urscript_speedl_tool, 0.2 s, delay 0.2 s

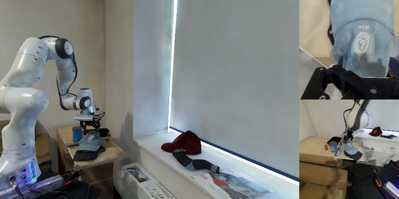R -434 416 1314, 4 98 20, -99 1 16, 85. Camera 516, 0 11 99, 100 -2 0

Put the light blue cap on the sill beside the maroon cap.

speedl(in_tool([0.001, 0.001, 0.030, 0.00, 0.00, 0.00]), a=5)
rq_move(1)
